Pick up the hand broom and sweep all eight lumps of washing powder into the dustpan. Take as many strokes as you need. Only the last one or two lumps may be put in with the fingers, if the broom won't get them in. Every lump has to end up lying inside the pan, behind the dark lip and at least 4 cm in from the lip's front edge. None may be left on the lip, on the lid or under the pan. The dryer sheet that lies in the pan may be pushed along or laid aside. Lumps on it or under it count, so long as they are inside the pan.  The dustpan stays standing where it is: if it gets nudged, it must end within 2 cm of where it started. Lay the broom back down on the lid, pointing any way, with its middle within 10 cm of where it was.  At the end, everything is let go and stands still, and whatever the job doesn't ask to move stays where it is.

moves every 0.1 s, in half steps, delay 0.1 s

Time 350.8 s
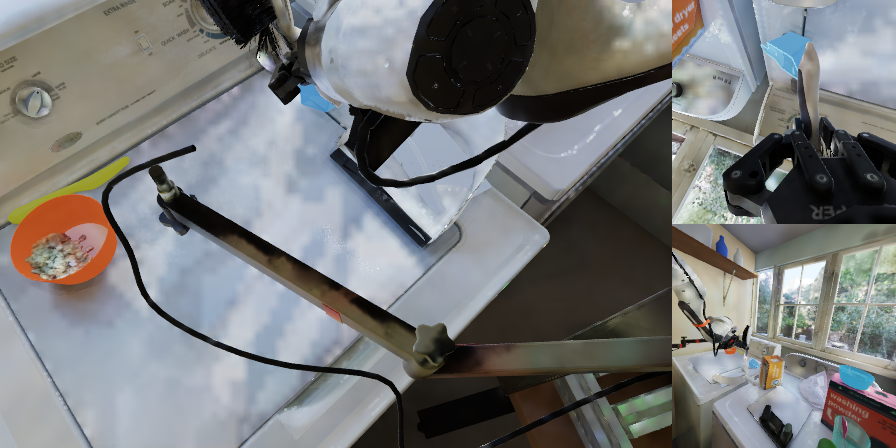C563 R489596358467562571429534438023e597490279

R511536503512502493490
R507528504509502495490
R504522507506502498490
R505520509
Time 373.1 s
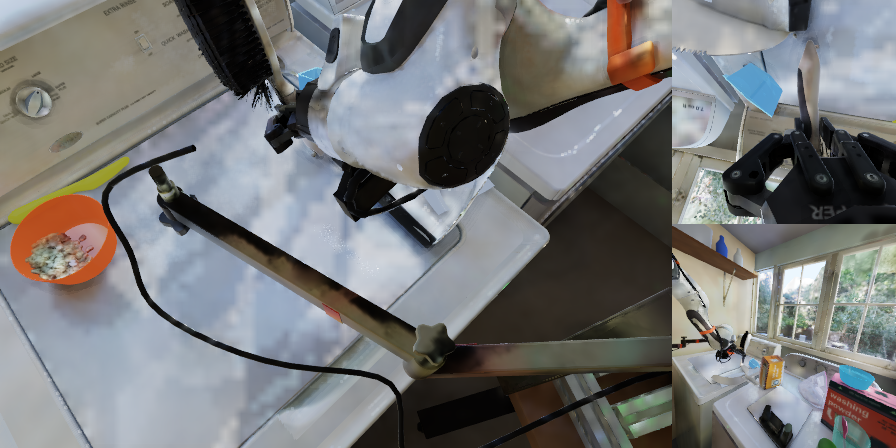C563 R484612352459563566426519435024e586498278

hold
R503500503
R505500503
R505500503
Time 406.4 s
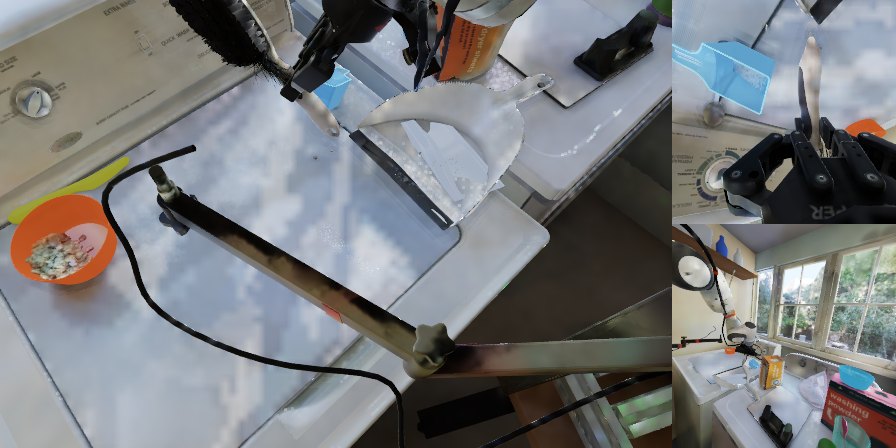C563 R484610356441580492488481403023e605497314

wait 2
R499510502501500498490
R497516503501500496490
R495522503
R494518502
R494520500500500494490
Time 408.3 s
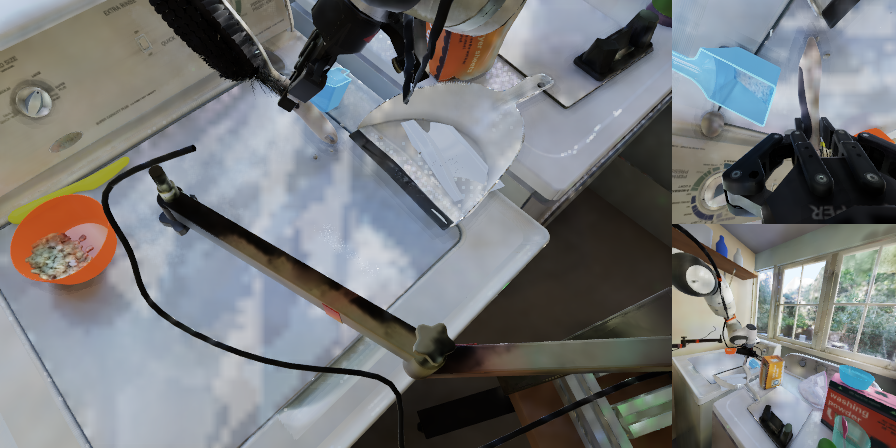C563 R483615357444583491488481402023e602500315

R500508500
R500510500
R500510500
R498510501
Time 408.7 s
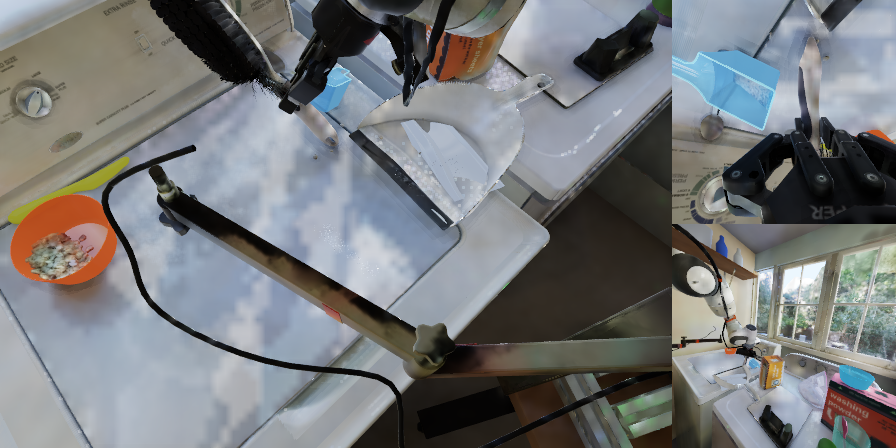C563 R483616356445583490488481403023e601501316

R499508502
R497508503
R499510502
R500500500500500500490
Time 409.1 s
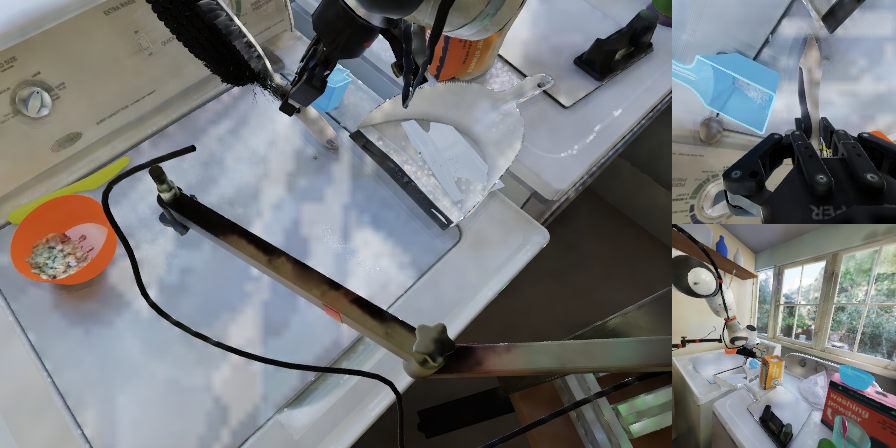C563 R483617356445583490488480403023e601501316

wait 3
R498500494
R499502488
R497502482
R498502476
R499502473
R503502472
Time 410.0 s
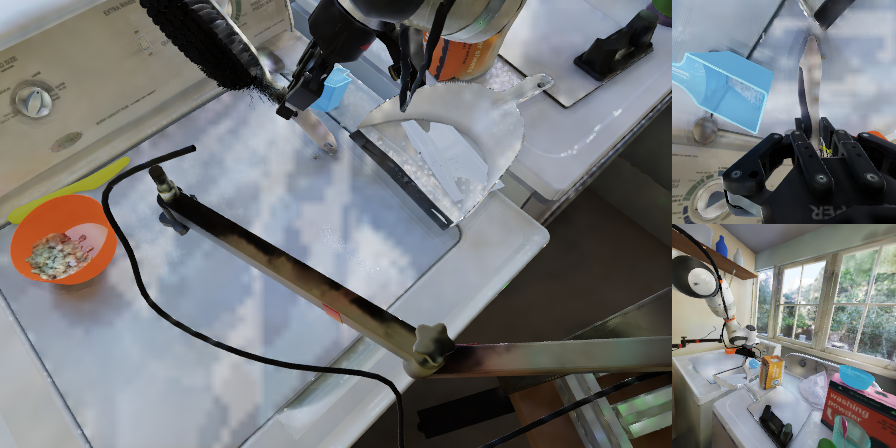C563 R482617354445583489488480403023e601501316

R505500474
R507500473
R510500475
R512500474
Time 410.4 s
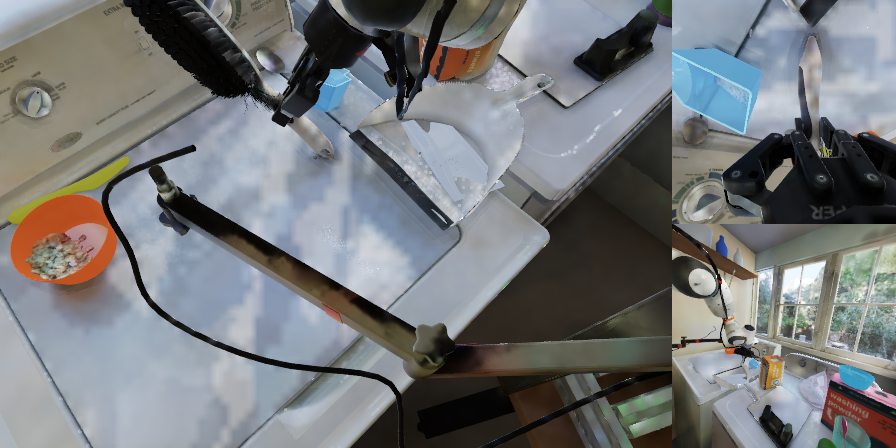C563 R480617351446583488489479403023e600501315

R512500474
R514498475
R515498479
R516498483
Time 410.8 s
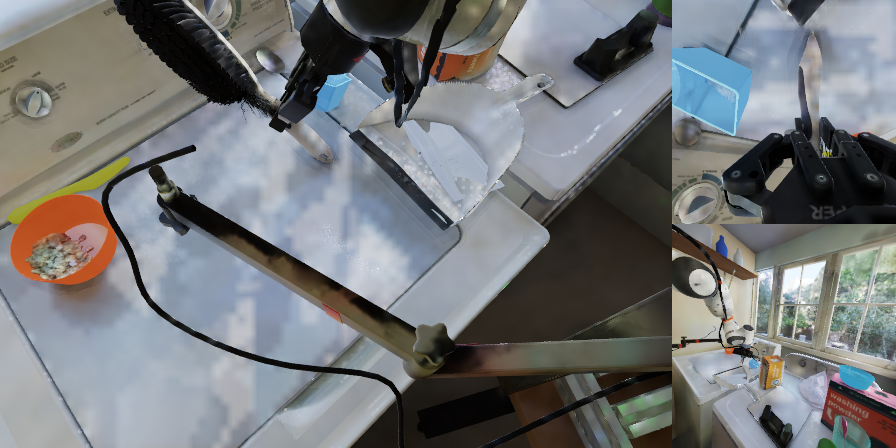C563 R480618349446583488489479403023e600501315

R517498487
R518498489
R516498490
R513498494
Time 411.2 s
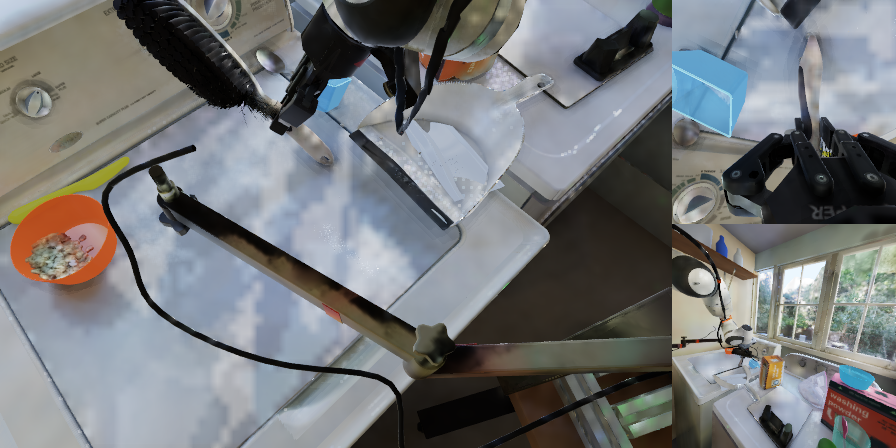C563 R480618348445583489488480403024e600500314

R510496497
R503496503
R499496504
R496496507
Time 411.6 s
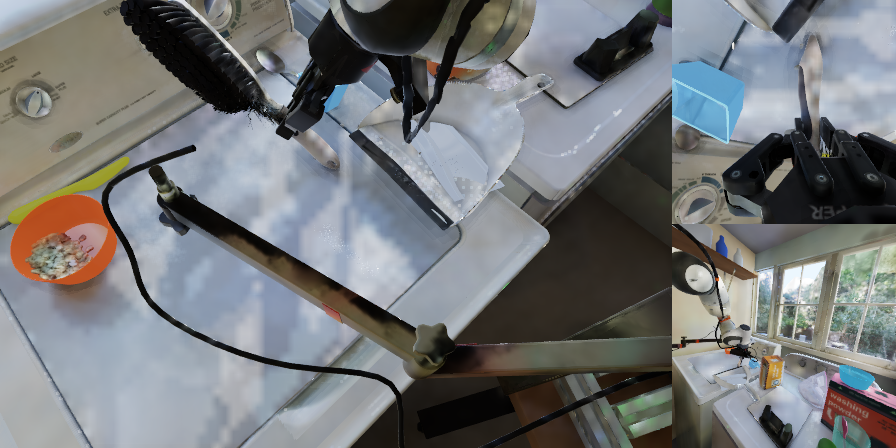C563 R482618347446583490487480403024e601499313

R495496505
R495496503
R494496502
R494496502
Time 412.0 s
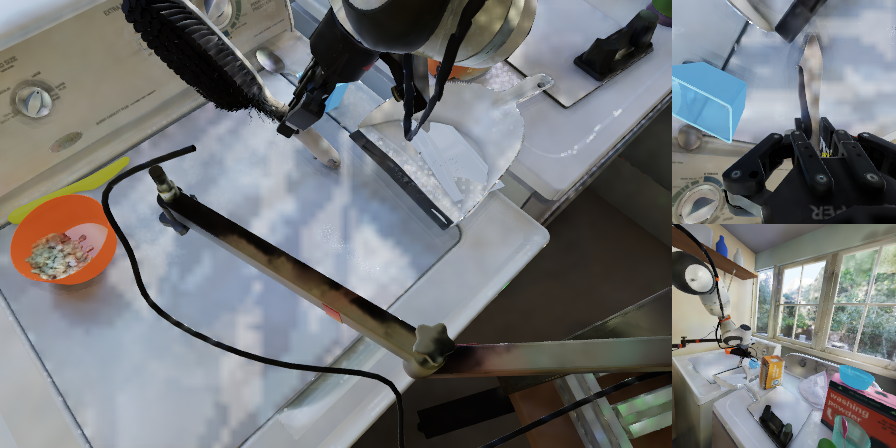C563 R482618347446583490487480403024e601499313

R494498502
R494498502
R495500503
R496500501
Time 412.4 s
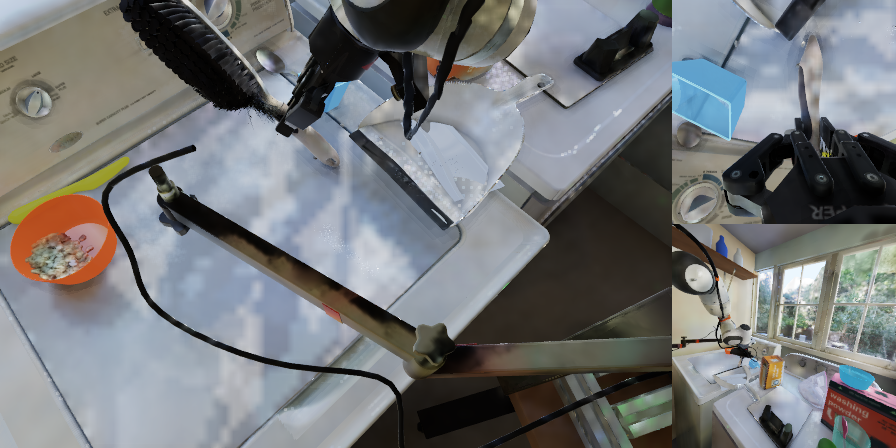C563 R482617347445583490488481403024e601499313

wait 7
R500488500
R500474500501498502490
R504468501501494512490
R513466501504490522490
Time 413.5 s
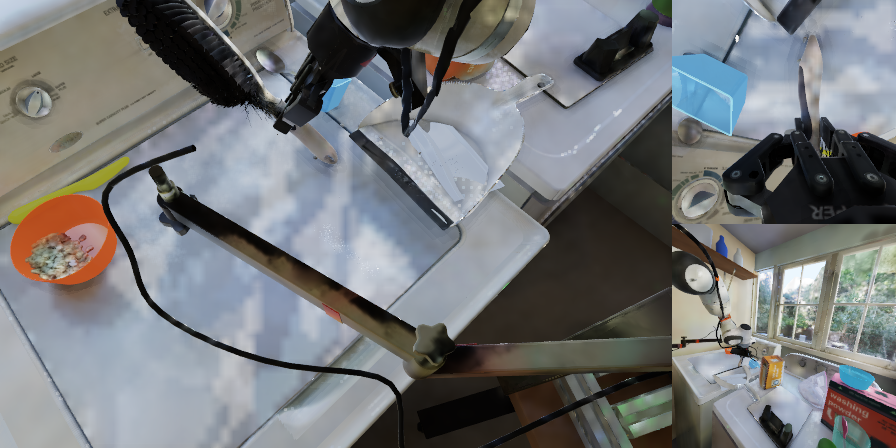C563 R481616348444582490488481403024e602499313

R522468506508488529490
R530478513511488532490
R532488510511488532490
R527494507511488532490
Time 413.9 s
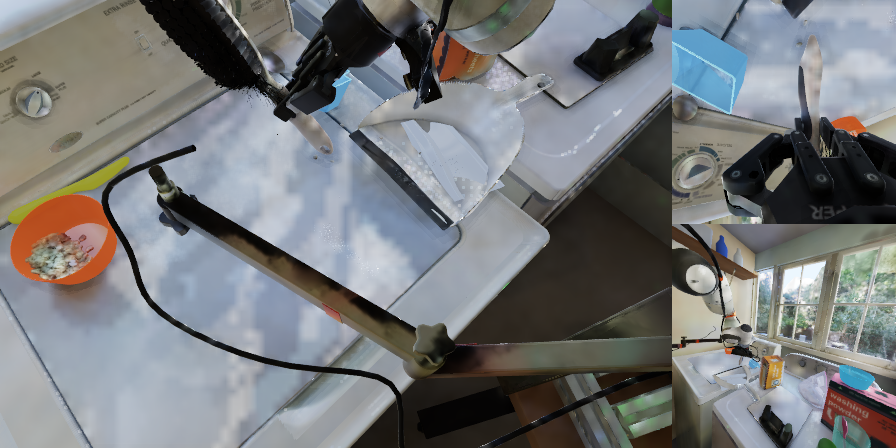C563 R482609348433573488497482402024e610499320

R518506506509492525490
R511516503505494517490
R506520498503496512490
R500516494
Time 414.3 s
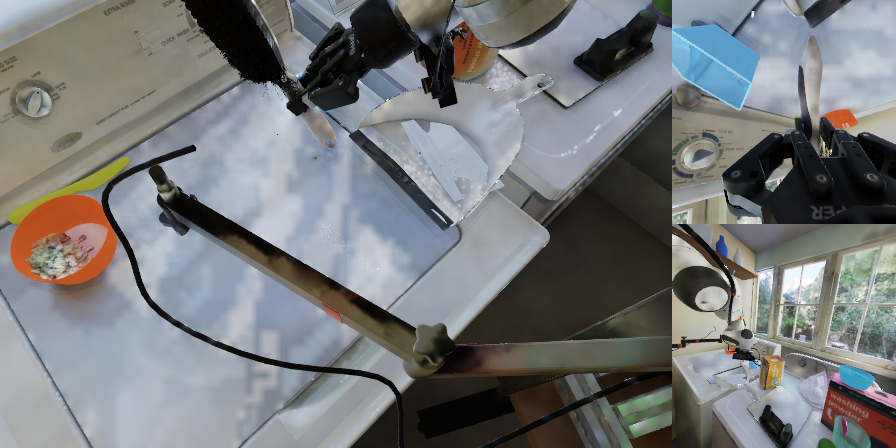C563 R486609350424564487504485401024e620506332

R500510492
R500504494
hold
hold
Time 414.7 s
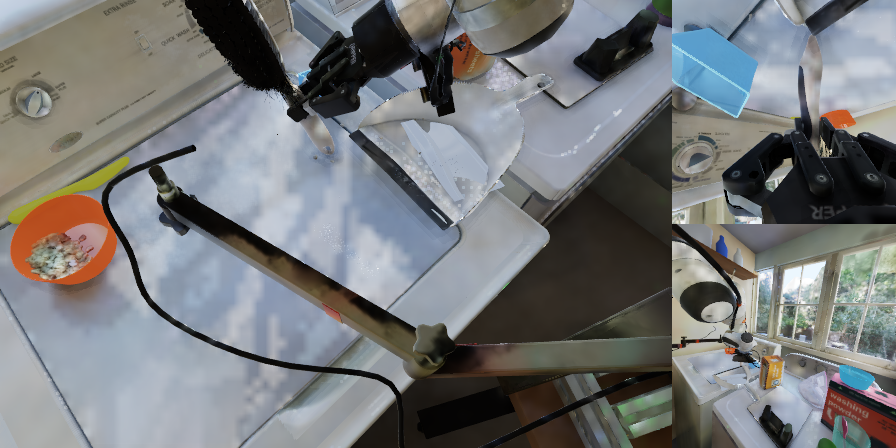C563 R485611349423562486506485401024e622510337

R504498501
R504500501
R506502498
R506504498
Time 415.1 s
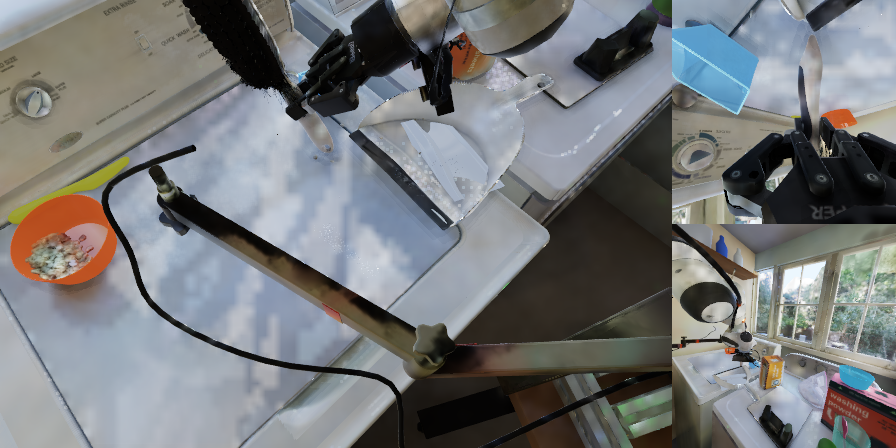C563 R485610349423562487505486401024e622510337

R506504498
R504502499
hold
hold
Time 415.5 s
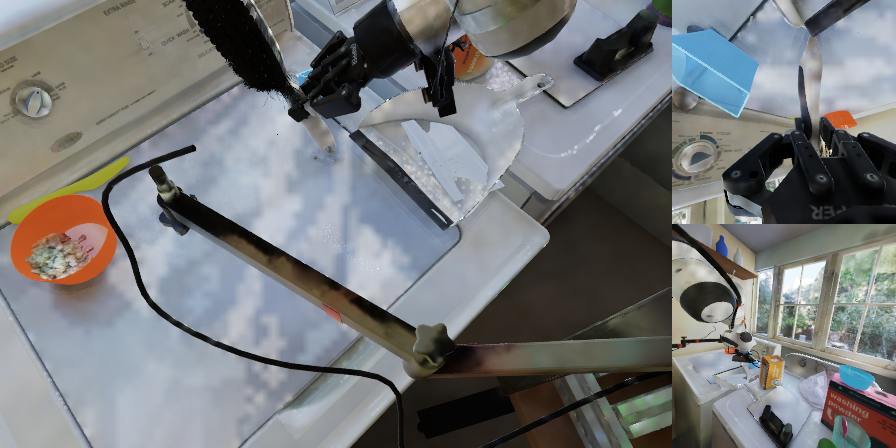C563 R486611349423563488505486401024e622510337

R498502501
R498504501
R498508501
R498510501
R498514501
R498514501
R498516501
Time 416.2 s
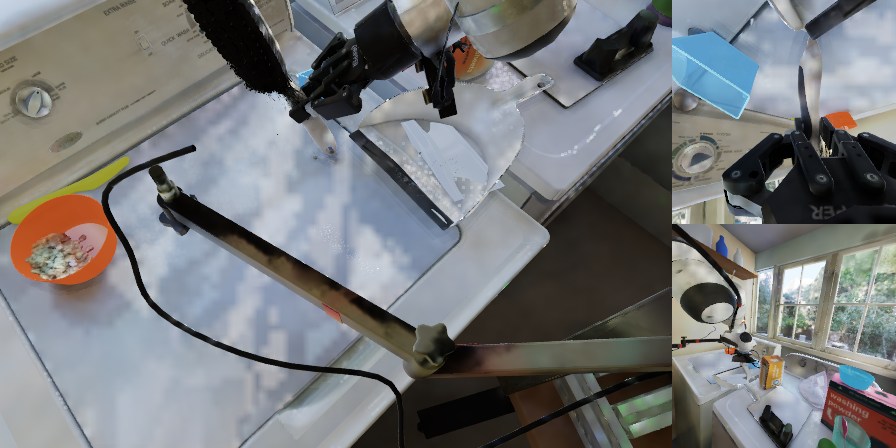C563 R486612349423563488505486401024e622511337

R496516501
R496514501
R496514501
R500500500
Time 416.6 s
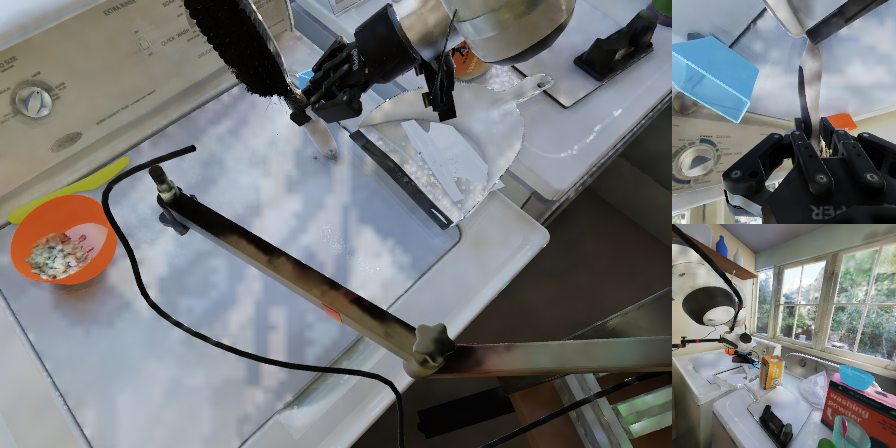C563 R486613349423563488505487401024e622512338

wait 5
R497500495
R495504491
R496506485
R497510482
R499512480
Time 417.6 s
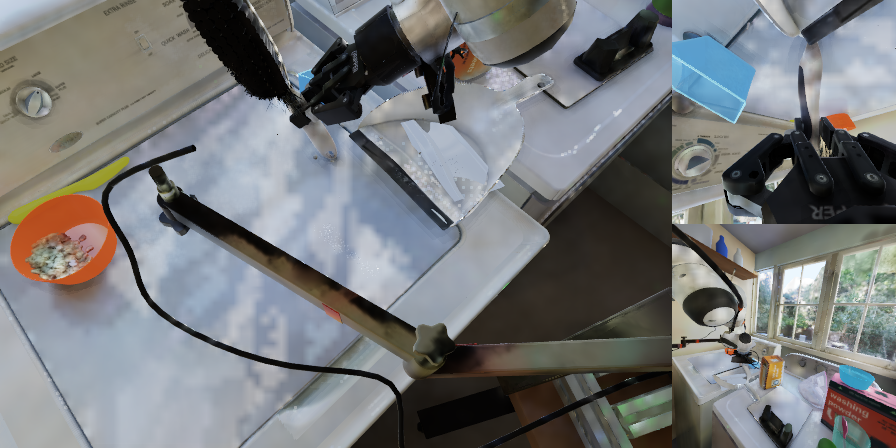C563 R486613348423563487505487401024e622512338

R500516477
R501518475
R503518474
R503520472
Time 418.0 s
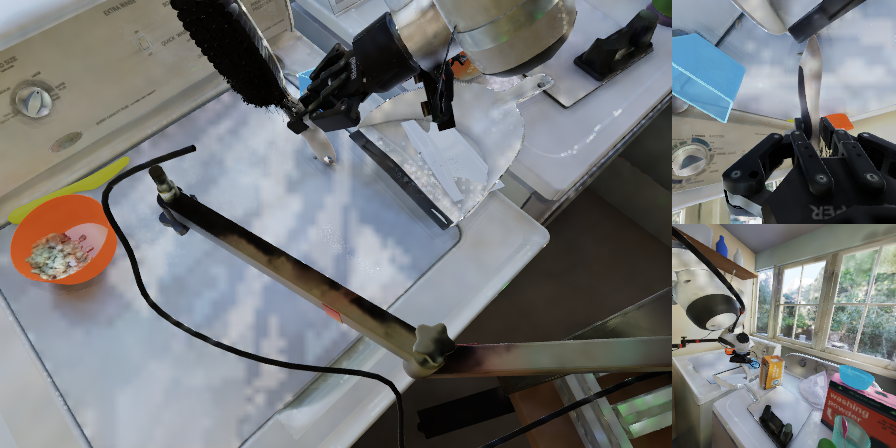C563 R485613345423563488505487401024e622514340

R505518472
R506522478
R506522478
R506524478
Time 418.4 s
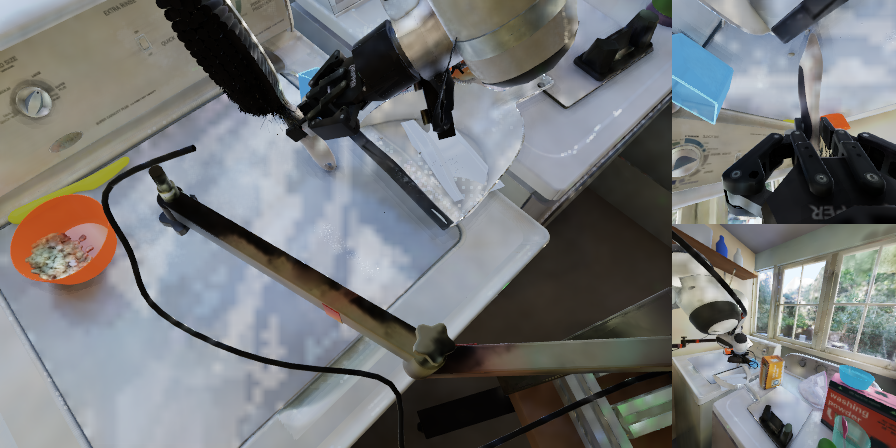C563 R485613342423562488505487401023e623516341

R506522478
R507522481
R508524485
R510524489
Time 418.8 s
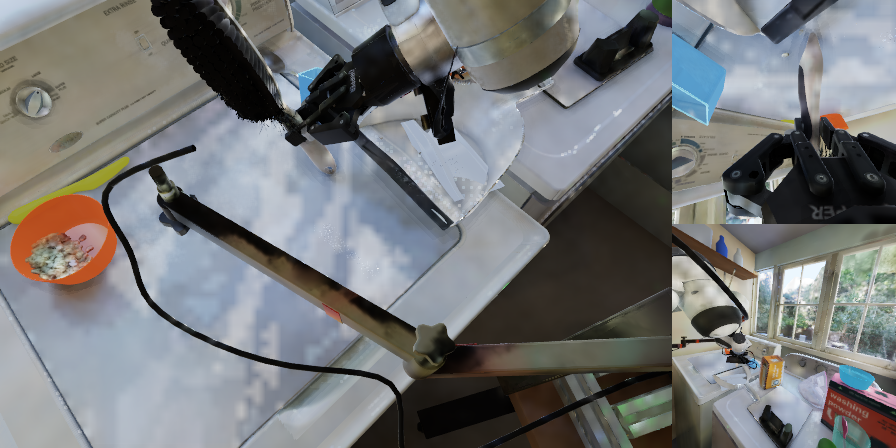C563 R485613341422562488505487401023e623518342

R508524490
R500500500500500500490
hold
hold
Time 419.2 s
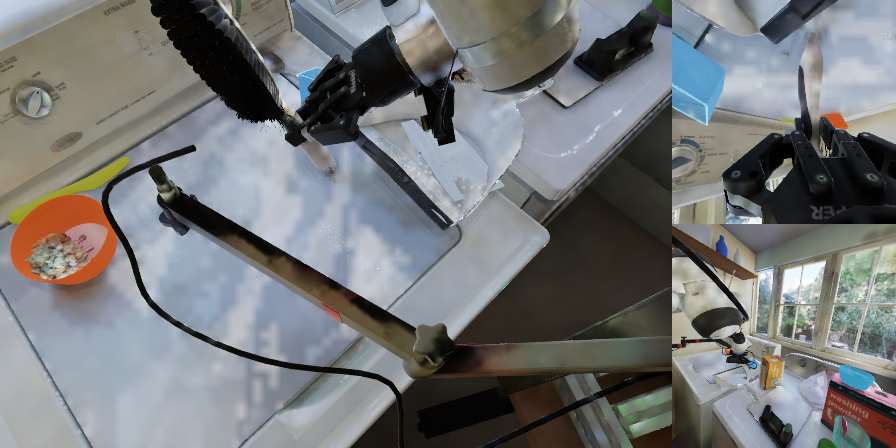C563 R485613341422562488505487401023e623518343

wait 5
R501488502
R502476506498502501490
R503474526489508499490
R505474542483512498490e501448465
R505478542481512497490
R504480546482514496490
R501480543482514496490
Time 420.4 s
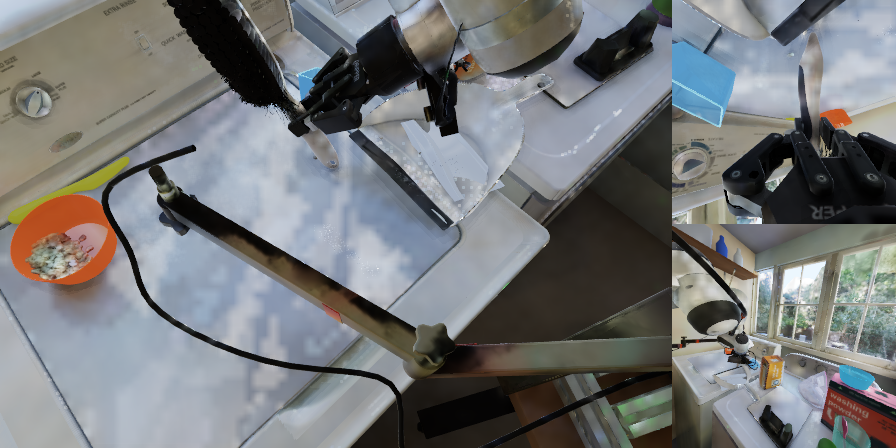C563 R486612344422561487502481402023e624516341

R498480538482514496490
R497482534485512498490
R496482530487510497490
R494488522489508499490
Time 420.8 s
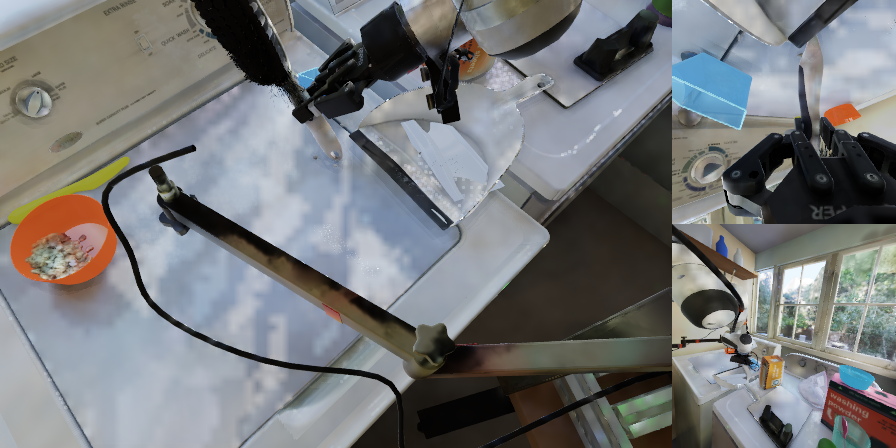C563 R487612349422561487497475403023e625513339

R492494517491508498490
R489500513493506498490
R488498509494506500490
R486496508494504500490e486494493
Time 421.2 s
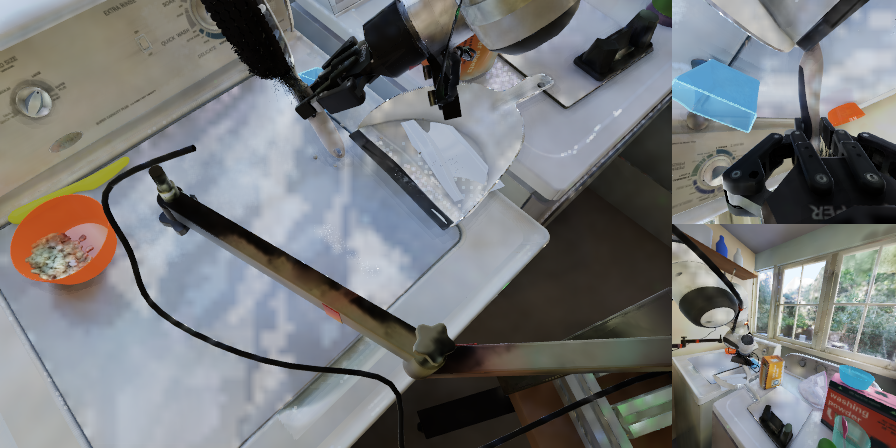C563 R488613351422561487495473404023e625512339

R485492506494504502490
R483490507496504501490
R483490507
R483490507
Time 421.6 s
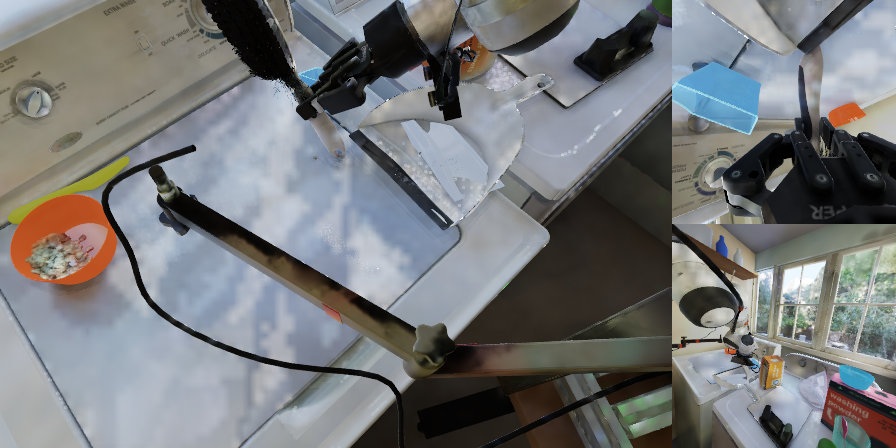C563 R488613351422561487494472404023e624512339

R485492506
R488496503
R494500502
hold
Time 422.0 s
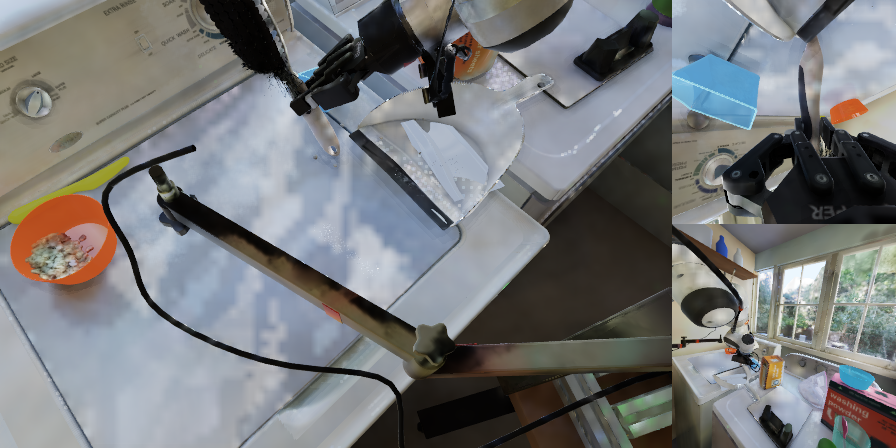C563 R486612352422561488493471404023e624512339

hold
hold
hold
hold
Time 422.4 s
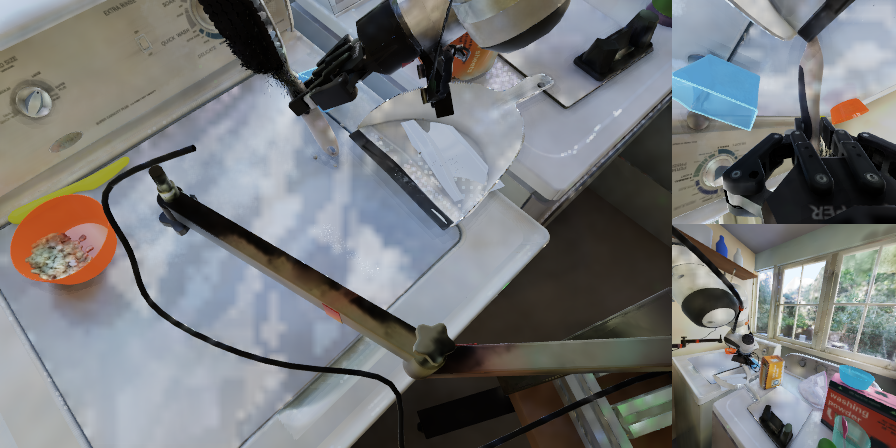C563 R486612352422561488493471405023e623513339

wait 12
R502500499
R502504499
R502506499
R502510499
R502512499
R502514499
R502518499
R502520499
R502522499
R500524500
R500524500
R498524501
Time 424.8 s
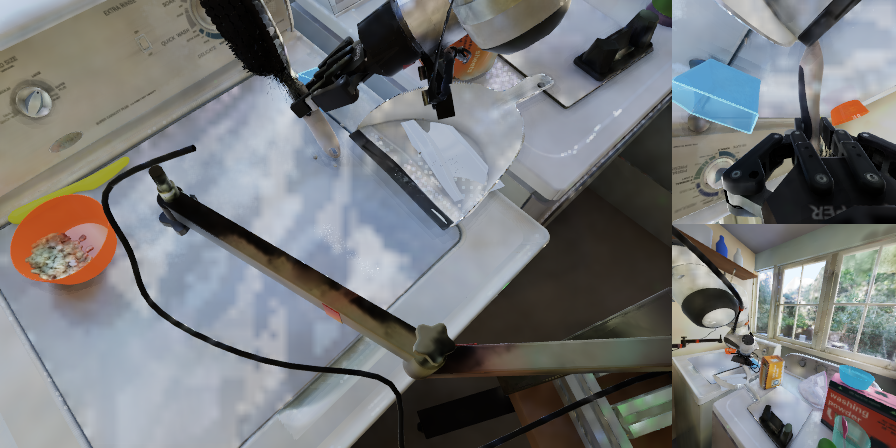C563 R487613352422561487493471405023e623513339

R498526501
R498526501
R497522503
R497520505
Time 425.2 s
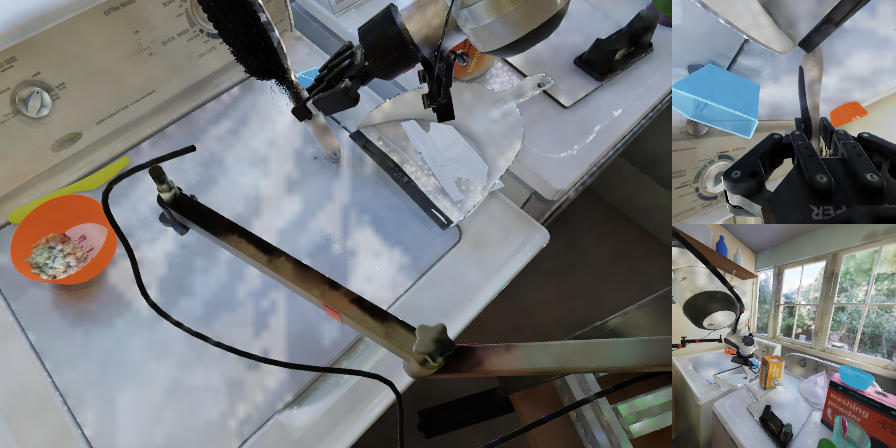C563 R487614351422561487493470405023e623514340

R497518505
R497518505
R497518505
R500500500500500500490
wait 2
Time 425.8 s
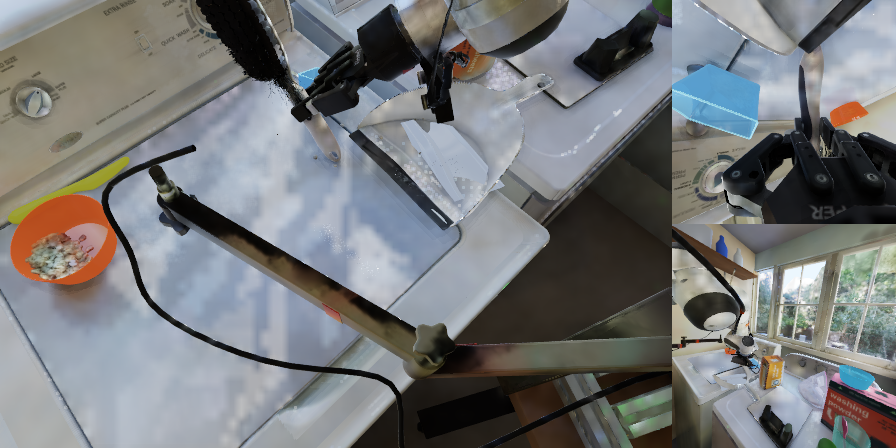C563 R487614351422561487493470405023e623514340

hold
R499500496
R497502490
R498500484
R496500478
R497500472
R496500470
R497500472
R497500472
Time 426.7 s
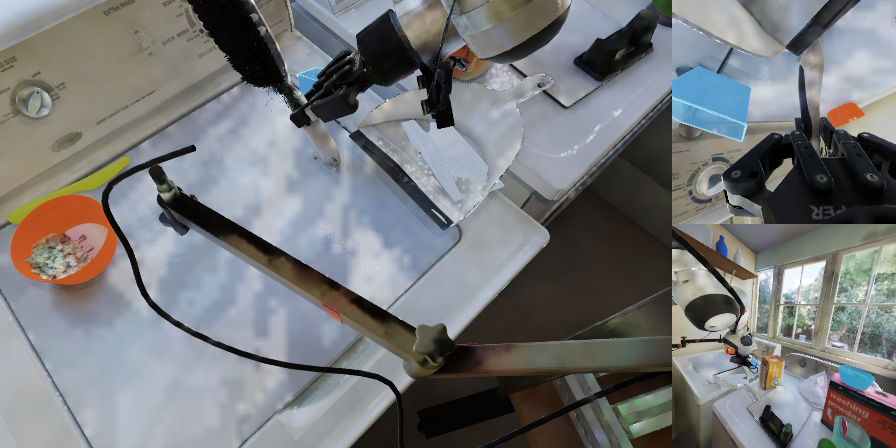C563 R486614349422561486493470405024e623515340

R497500480
R499500480
R499500480
R499500482
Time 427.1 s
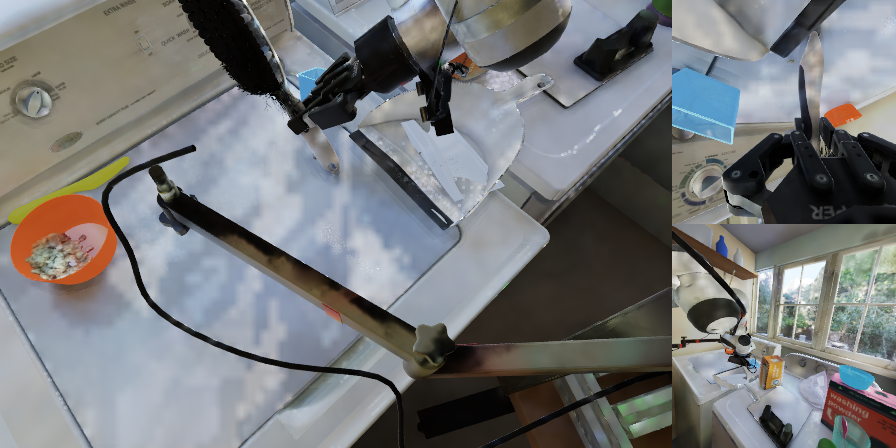C563 R486614346422561486493470405024e623516341

R500500485
R502500491
R502500493
R502500493
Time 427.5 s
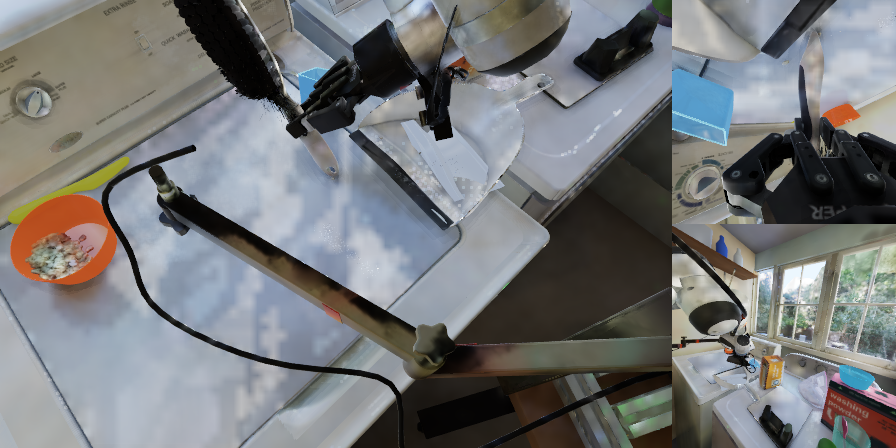C563 R485614345422561486493470405024e623517342

R503500495
R503500497
hold
hold
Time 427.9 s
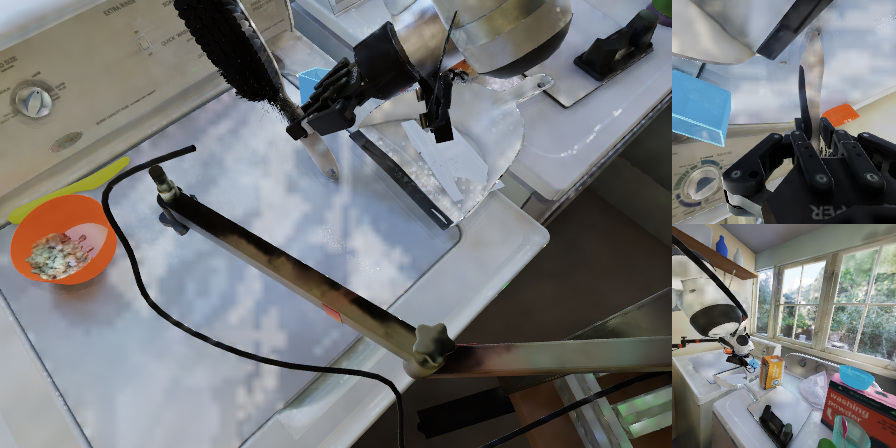C563 R485614344422561486493470405024e623518342

hold
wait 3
R498500494
R496500486
R493500481
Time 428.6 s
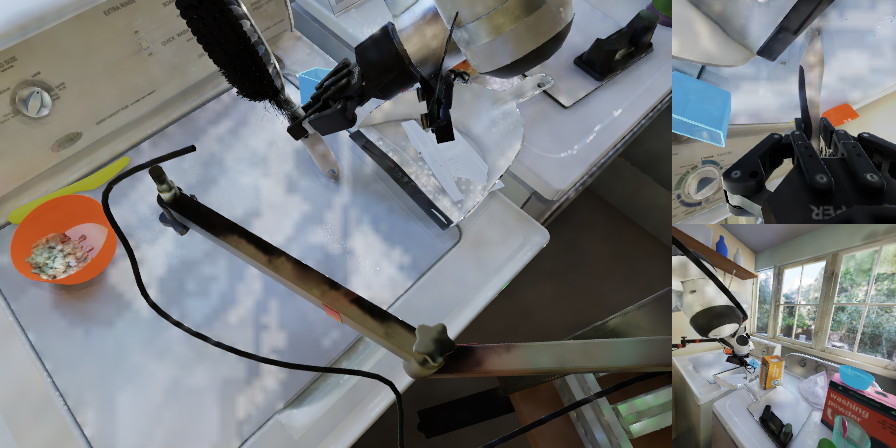C563 R486614344422561487493470405024e624518343

R490498478
R491490488
R489482499
R487474512500498500490
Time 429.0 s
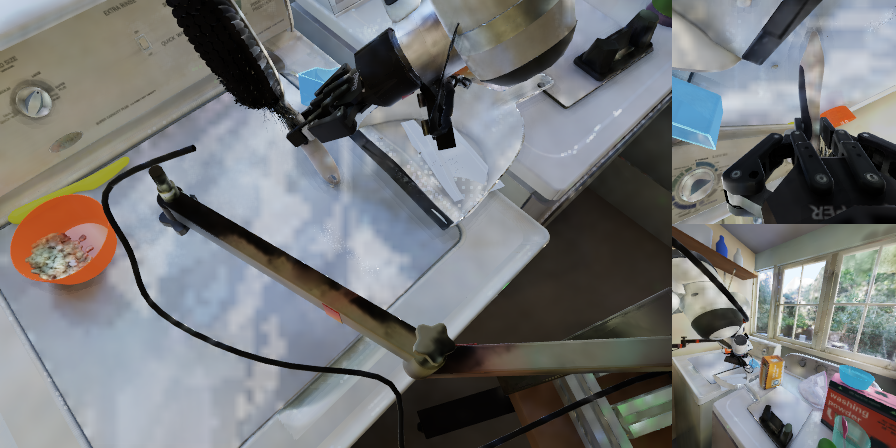C563 R486614341422561486493470405024e624519343

R481466522
R472466534504490499490
R464468545505484497490
R459470548507480494490
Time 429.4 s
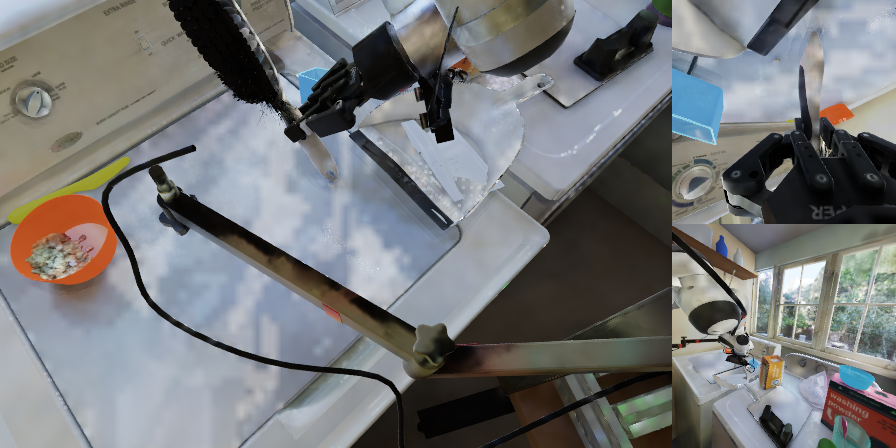C563 R485613343422560484497470405024e622515340

R459468546507480494490
R466468534507484494490
R472474526504486493490
R477482521502486493490
